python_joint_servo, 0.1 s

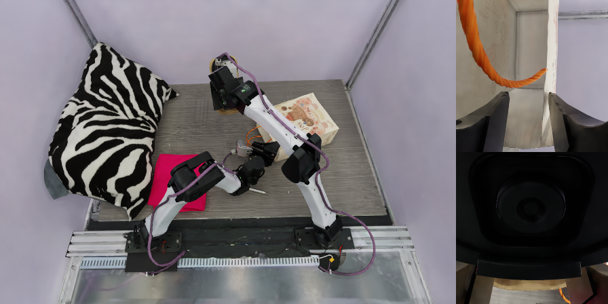R joints 42 131 140 -54 27 22, 465 25 231, 76 10 -64, 14 -99 2, 63. L joints -60 132 65 60 -35 -89, 350 -161 84, 90 -42 -11, 7 -12 99, 42. Camera -170 9 952, 50 2 -87, -1 -100 -3
right.servo_j([0.730, 2.280, 2.445, -0.948, 0.463, 0.382])
right.gripper.move(0.063)
left.servo_j([-1.042, 2.296, 1.129, 1.041, -0.604, -1.552])
left.gripper.move(0.042)

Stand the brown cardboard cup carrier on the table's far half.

right.servo_j([0.731, 2.294, 2.471, -0.968, 0.464, 0.382])
right.gripper.move(0.087)
left.servo_j([-1.044, 2.282, 1.151, 1.094, -0.621, -1.567])
left.gripper.move(0.044)
